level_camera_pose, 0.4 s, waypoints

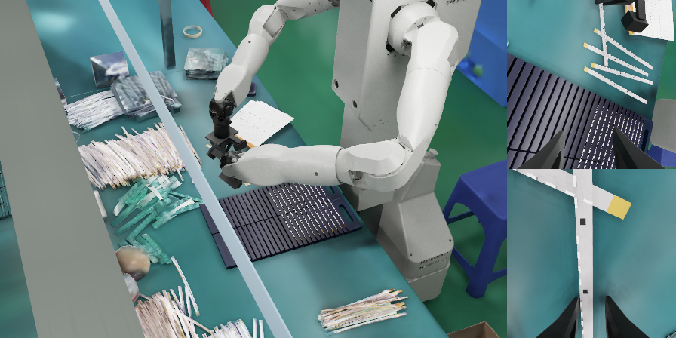R -111 1542 1740, 0 100 -1, -68 -1 -74, 21. L -44 1373 1458, 5 76 65, 61 -54 58, 39. Camera 1556, 0 68 73, 100 0 0
R472885685500600499432499426021 L489843614505576565561446558039

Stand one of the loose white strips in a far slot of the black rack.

R472886685500600499432499426022 L489843614505576565561446558040
